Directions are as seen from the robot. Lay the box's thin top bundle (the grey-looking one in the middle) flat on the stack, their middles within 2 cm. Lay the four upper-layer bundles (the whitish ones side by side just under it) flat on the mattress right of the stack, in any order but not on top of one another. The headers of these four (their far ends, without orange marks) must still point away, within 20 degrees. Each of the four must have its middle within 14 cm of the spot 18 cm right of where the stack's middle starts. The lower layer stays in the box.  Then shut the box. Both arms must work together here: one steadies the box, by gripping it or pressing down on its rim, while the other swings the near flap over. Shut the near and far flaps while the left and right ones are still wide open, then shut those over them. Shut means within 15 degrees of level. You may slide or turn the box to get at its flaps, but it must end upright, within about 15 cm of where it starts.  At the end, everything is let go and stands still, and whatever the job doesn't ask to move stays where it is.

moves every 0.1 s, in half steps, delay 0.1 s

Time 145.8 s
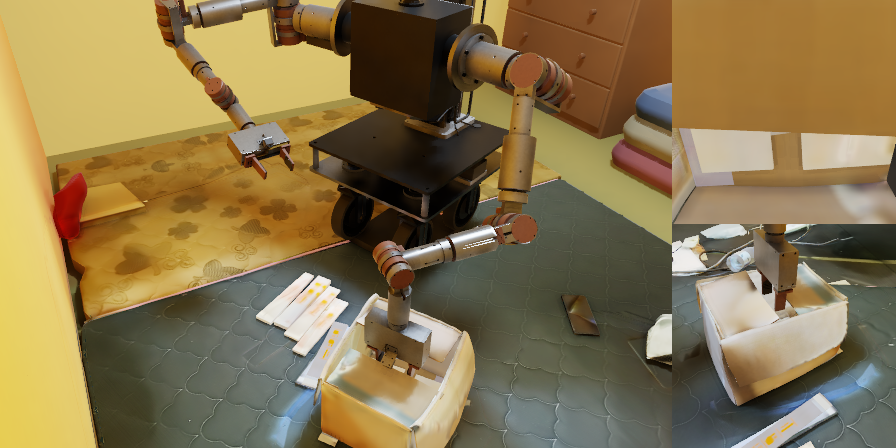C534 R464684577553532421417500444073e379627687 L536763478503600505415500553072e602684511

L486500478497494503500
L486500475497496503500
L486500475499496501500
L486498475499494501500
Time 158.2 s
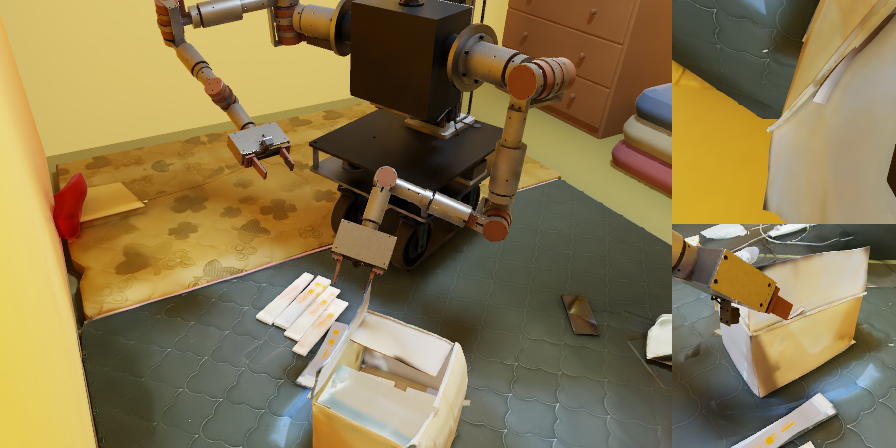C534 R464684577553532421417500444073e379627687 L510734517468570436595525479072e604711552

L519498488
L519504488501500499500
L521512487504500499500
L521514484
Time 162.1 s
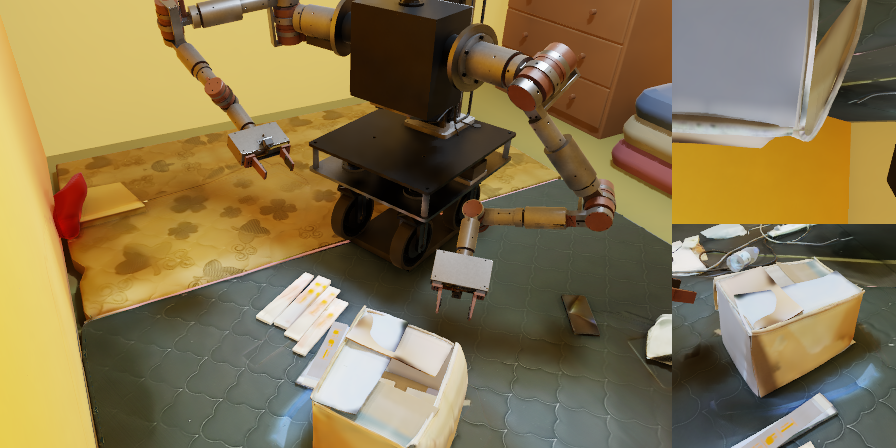C534 R464684577553532421417500444073e379627687 L574751512475555420596504473072e666701549

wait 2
L502512496497504500500e504496496
L512548486490514495500e518482481
L535590476486528488500e532464463
L567622470487538482500e542450451
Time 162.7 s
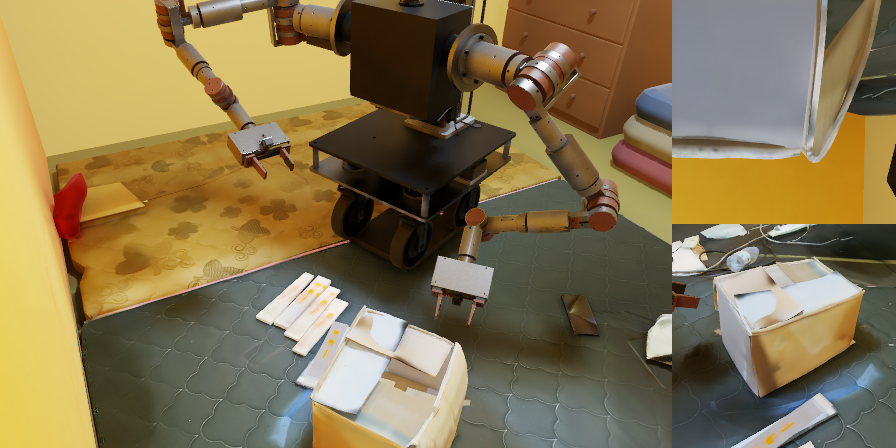C534 R464684577553532421417500444073e379627687 L575758510468551420593502464072e668698546

L597634467493540477500e541446450
L607618466500534473500e531452456
L581574473501520480500e519468470
L536528486498508491500e506488489
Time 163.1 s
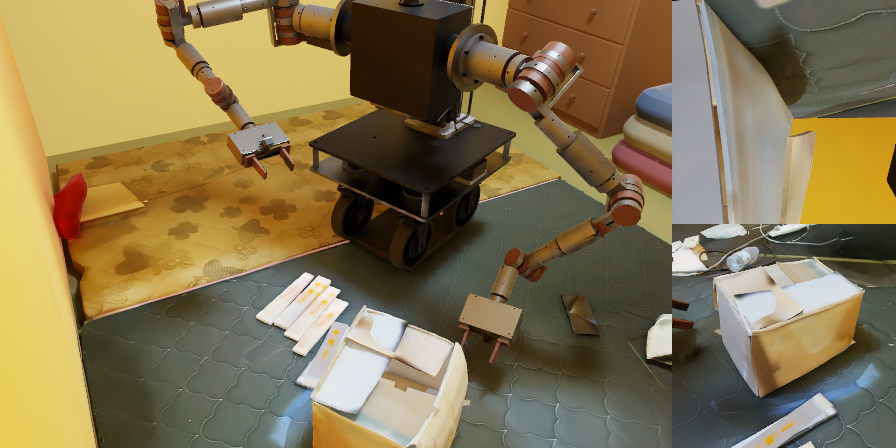C534 R464684577553532421417500444073e379627687 L595785503457556429580486441072e675688537

L507504499
hold
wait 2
L496506490
L493510480
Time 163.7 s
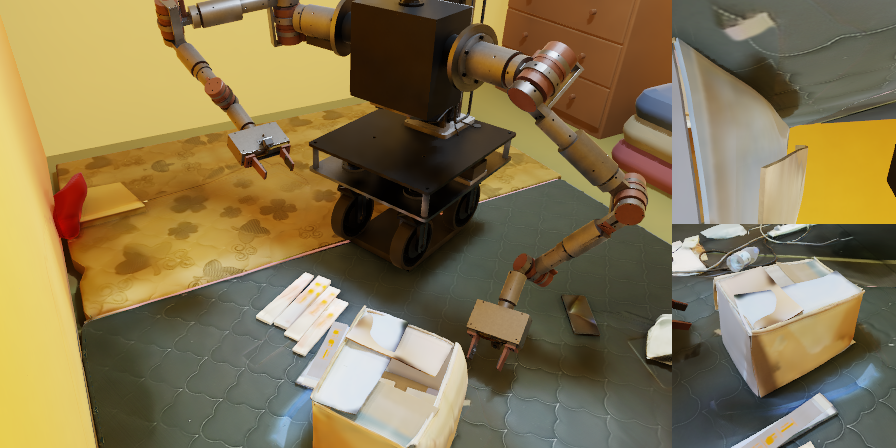C534 R464684577553532421417500444073e379627687 L596786503457556429579485440072e676687536

L490510474499500501500
L490510474
L490510474497500503500
L490508477
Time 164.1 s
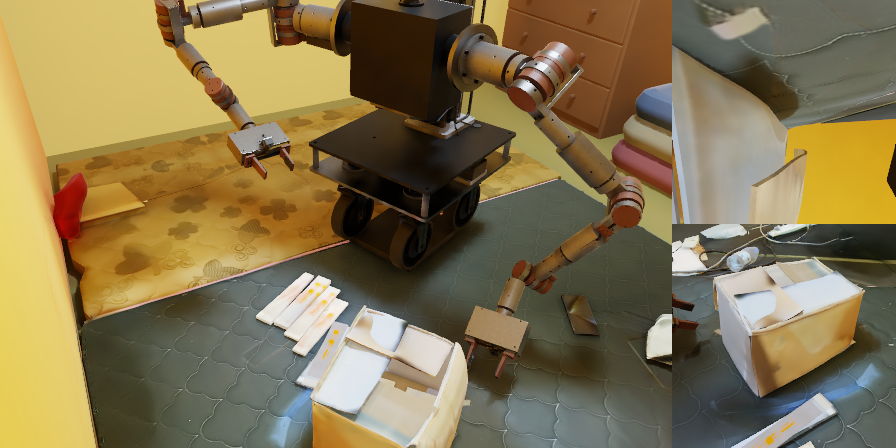C534 R464684577553532421417500444073e379627687 L594788498457555429579485440072e674688535

L491510478
L491510475499502501500
L489510475
L489510475497500500500
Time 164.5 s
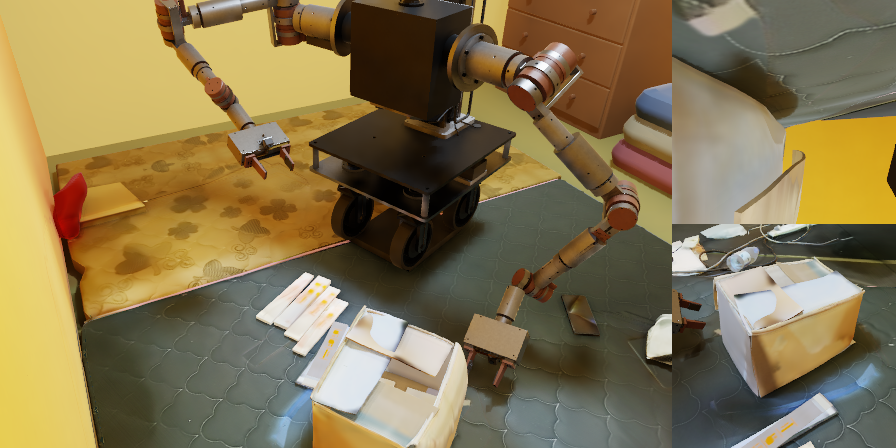C534 R464684577553532421417500444073e379627687 L592790492455553428579485440072e671690533

L491510475497500503500
L491510478
L488506478
L486506478497500500500
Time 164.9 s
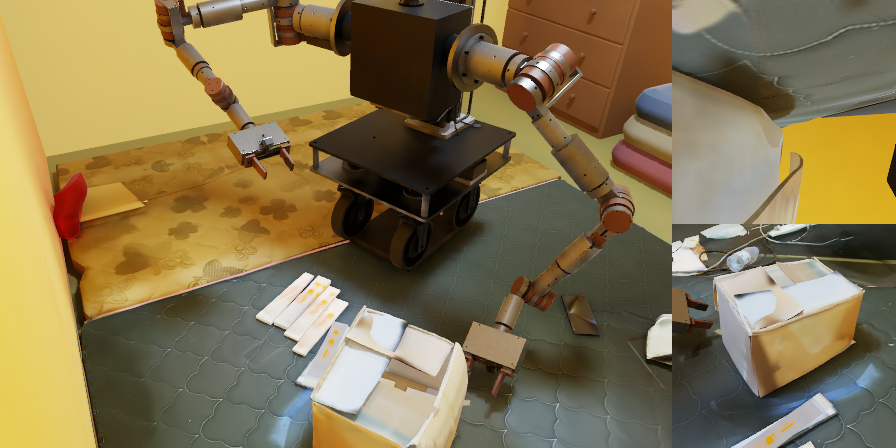C534 R464684577553532421417500444073e379627687 L590792488455552428579485440072e668691533

L484506476
L484506479497500503500
L479490476
L473478476
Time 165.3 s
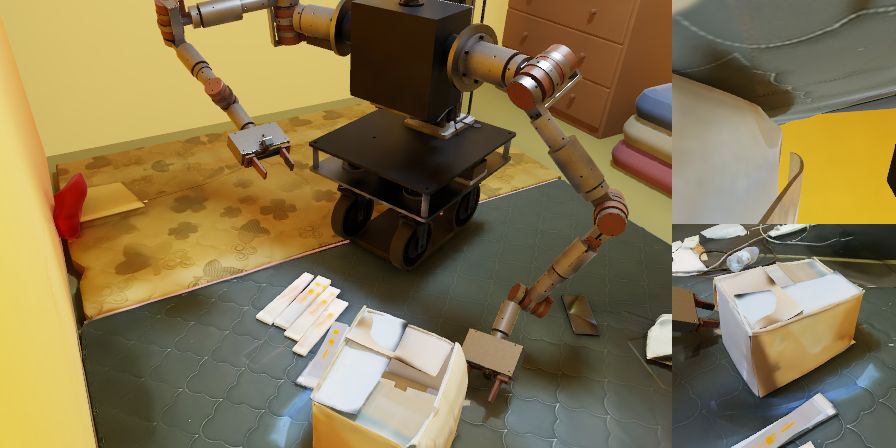C534 R464684577553532421417500444073e379627687 L587793484454550427579485440072e665692531

L482452483
L496434493
L535432476494502500500
L574440463490504498500
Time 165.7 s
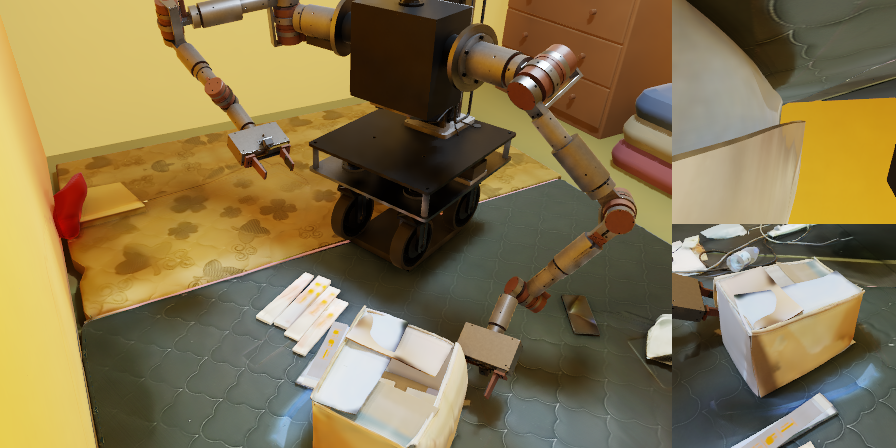C534 R464684577553532421417500444073e379627687 L584782479453549426579485440072e668687527

L570438464490504495500
L552434474492504494500
L535422482490504495500
L523412487489506497500
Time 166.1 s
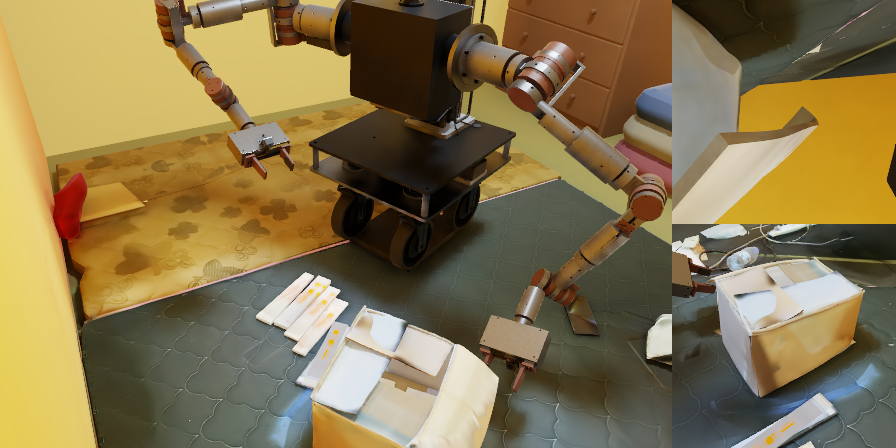C534 R464684577553532421417500444073e379627687 L597768473453545424577478440072e676673520

L506408497487506498500
L494404505486504496500
L474412516490506495500
L458418522493508495500
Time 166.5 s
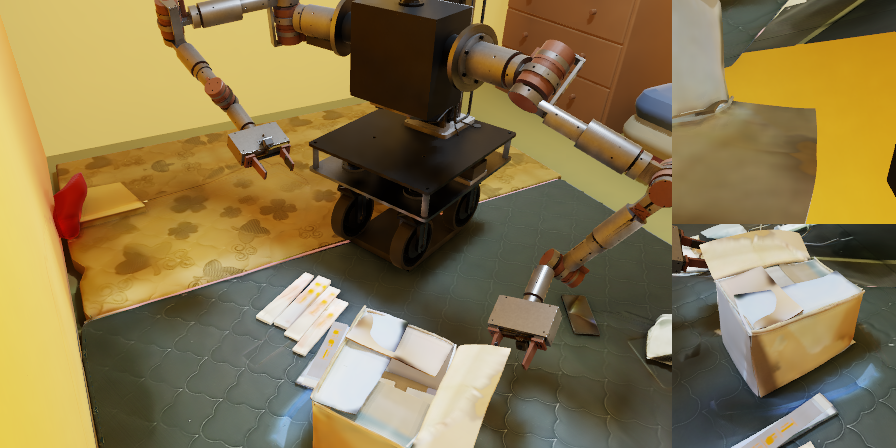C534 R464684577553532421417500444073e379627687 L597748473451539422574471439072e679660513

L462448518496506498500
L474480513
L477488510
L478488512
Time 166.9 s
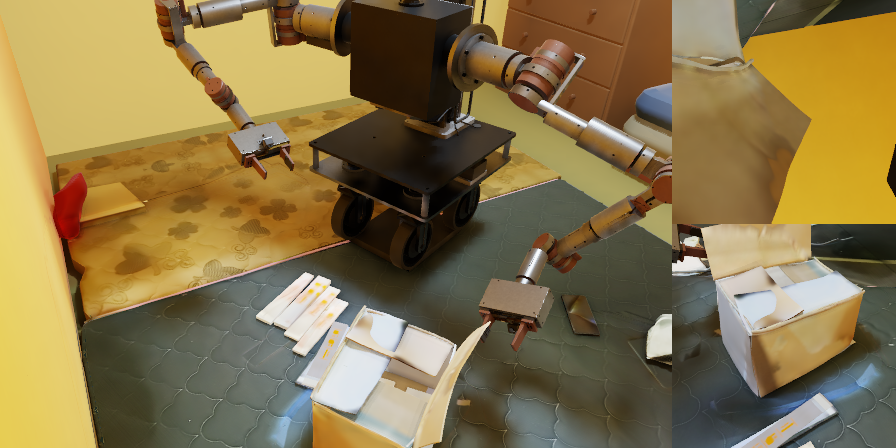C534 R464684577553532421417500444073e379627687 L591738476449537422571468438072e678657511

L475488511
L475488511
L477488510500502500500
L482490510e492500494
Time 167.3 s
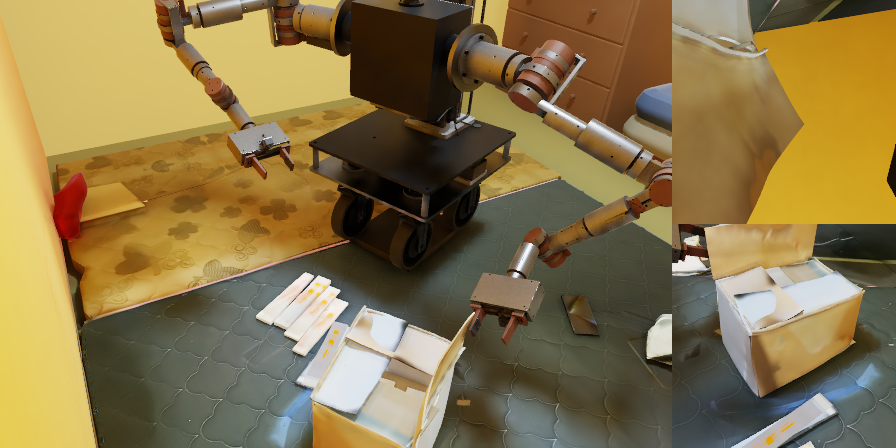C534 R464684577553532421417500444073e379627687 L586736479449537423571467438072e677659511

L481494509
L475496509
L473496508503502500500
L472496511
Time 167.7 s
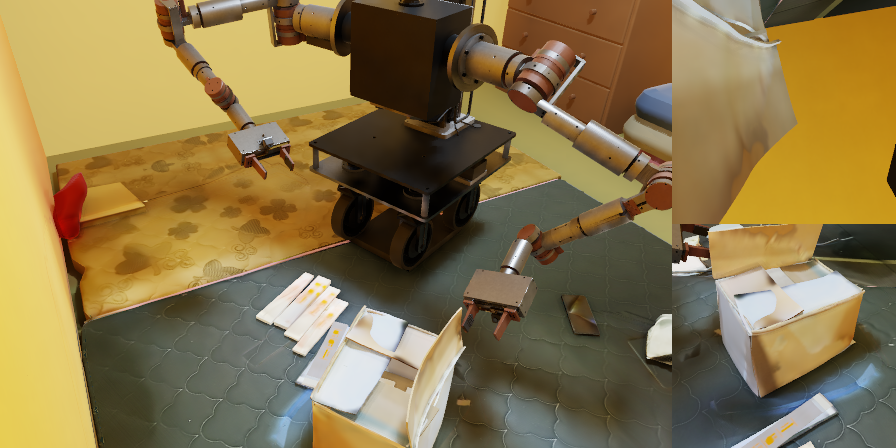C534 R464684577553532421417500444073e379627687 L581735481449538423570467437072e676661512

L480496507
L480496507
L475496509
L474496510
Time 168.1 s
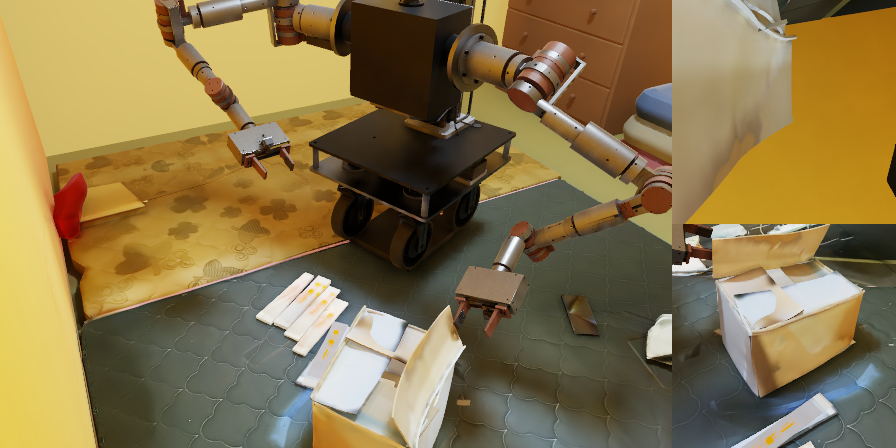C534 R464684577553532421417500444073e379627687 L577734483448538424570468436072e675664512

L474496510501502499500
L480498507e486506494
L478502506
L475508509503502500500
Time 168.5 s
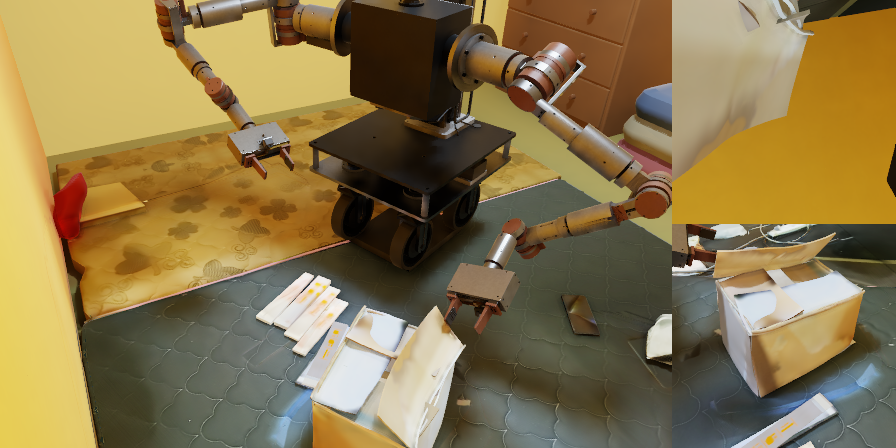C534 R464684577553532421417500444073e379627687 L572734484448539424569468435072e672668513

L475510509504502499500
L476510506503500497500
L474510507503500497500
L473510508504502499500
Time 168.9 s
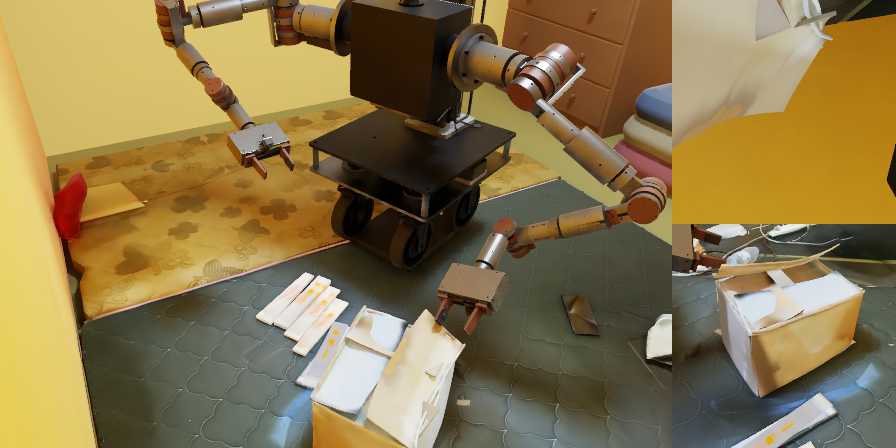C534 R464684577553532421417500444073e379627687 L567736486448542426568468434072e670672514

L474510507
L480516505504500496500
L484522506506502495500e482508495
L486522505507502496500e483506493
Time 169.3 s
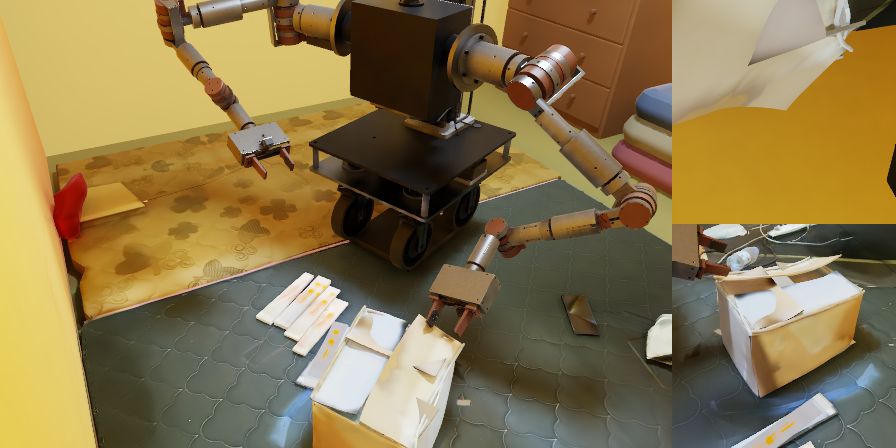C534 R464684577553532421417500444073e379627687 L562739488448546428567469432072e667676515

L486524505507502496500
L486524505506500495500
L486524505506500495500
L486522505507502496500
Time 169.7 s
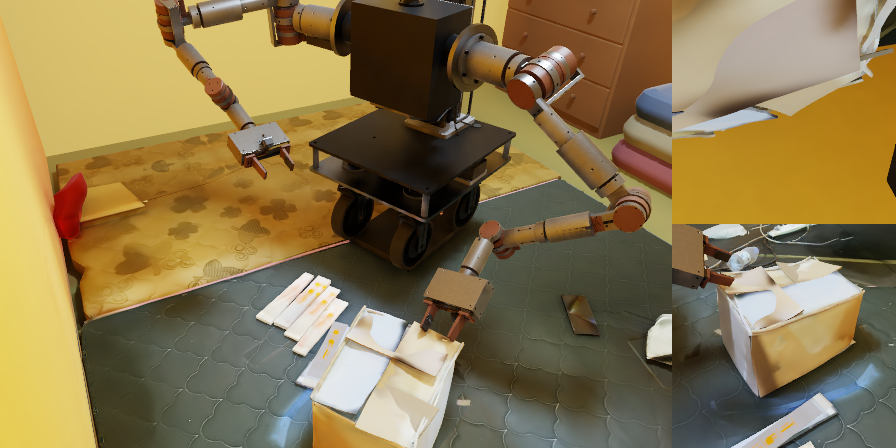C534 R464684577553532421417500444073e379627687 L559744489449551431565470430072e664678514

L493512501
hold
L508470500494502505500
L514438501489504512500
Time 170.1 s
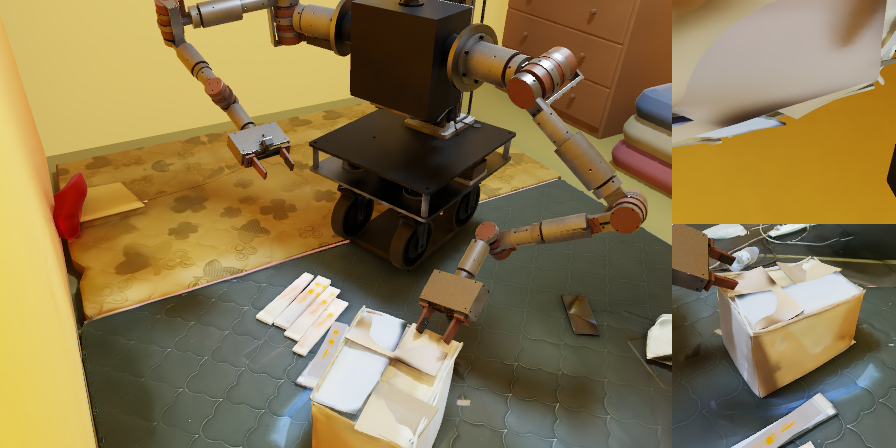C534 R464684577553532421417500444073e379627687 L557745489448552432564471429072e663677513

L517430501488506514500
L517432501488506511500
L511462501494504505500
L504492502
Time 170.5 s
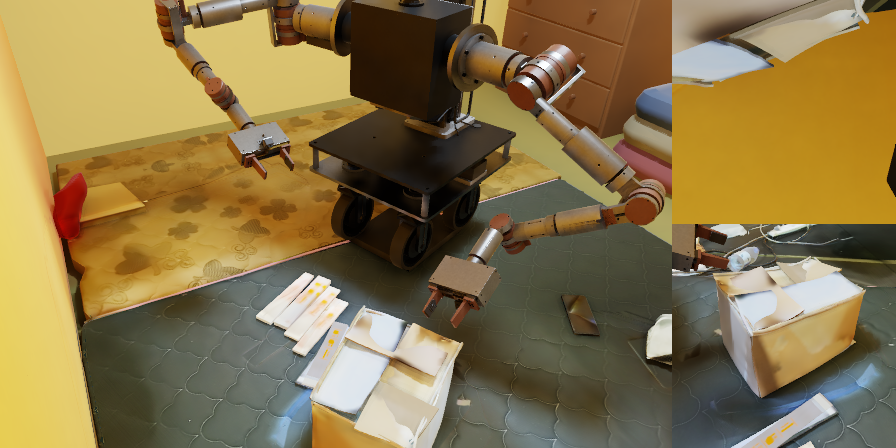C534 R464684577553532421417500444073e379627687 L560731489442542430564471429072e668671511

hold
hold
hold
hold
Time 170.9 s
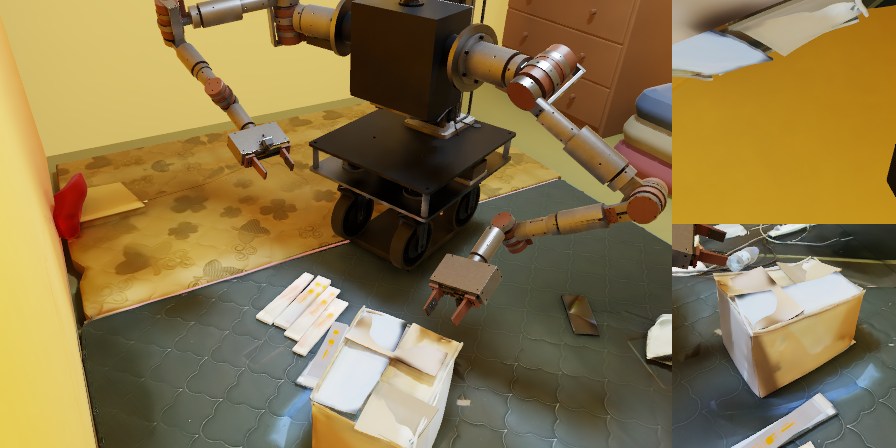C534 R464684577553532421417500444073e379627687 L560731489441542431564471429072e668670511

hold
hold
hold
hold
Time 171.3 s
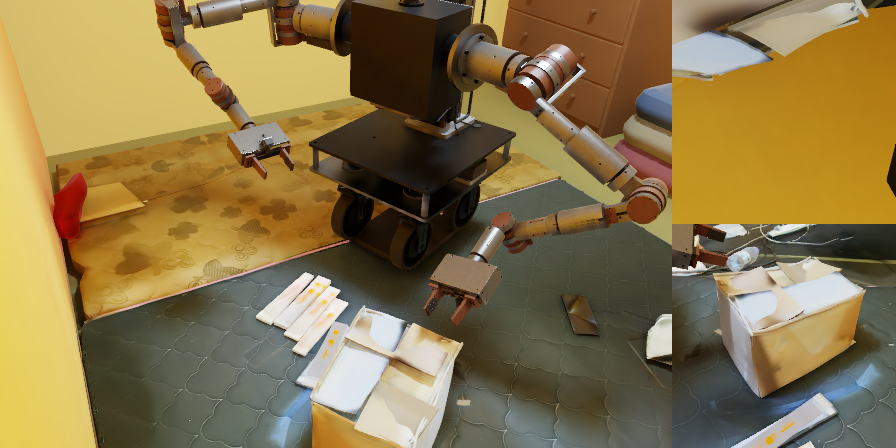C534 R464684577553532421417500444073e379627687 L560731489441542431564471429072e668670511

hold
hold
hold
hold
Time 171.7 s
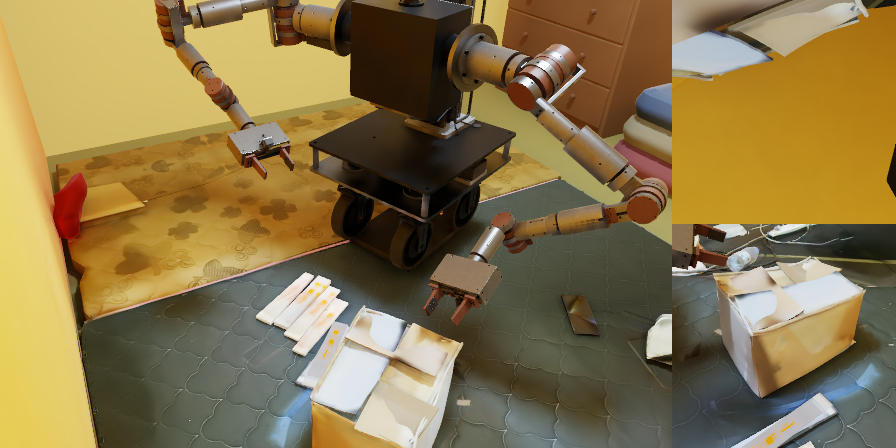C534 R464684577553532421417500444073e379627687 L560731489441542431564471429072e668670511

done
